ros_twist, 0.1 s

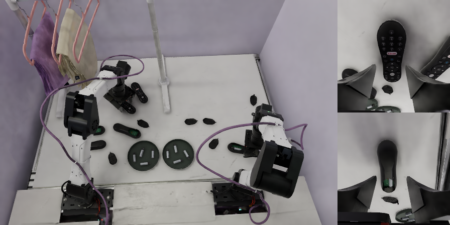R 170 -376 44, -11 -20 -97, -95 30 5, 65. L 435 175 30, 14 15 -98, 74 -68 0, 65. Camera -166 -26 967, 50 -1 -86, -5 -100 -1

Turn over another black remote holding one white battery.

right_twist: {linear: {x: -0.007, y: 0.000, z: -0.006}, angular: {x: 0.00, y: 0.00, z: 0.00}}
right_gripper: {position: 0.066}
left_twist: {linear: {x: 0.000, y: -0.003, z: 0.004}, angular: {x: 0.00, y: 0.00, z: 0.00}}
left_gripper: {position: 0.066}
